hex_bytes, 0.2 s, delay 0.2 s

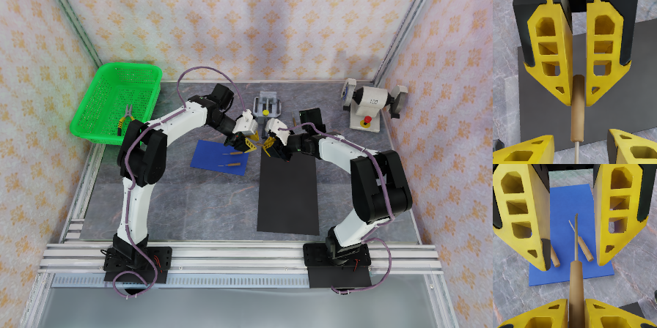R 62 802 521, -80 55 26, 32 2 95, 8. L 21 797 532, 81 55 -22, -29 4 -95, 30. Camera 928, -1 87 49, 100 1 0

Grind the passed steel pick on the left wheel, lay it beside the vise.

71191C63D65480E8FFFFF5A47E97EE9597F869FACC
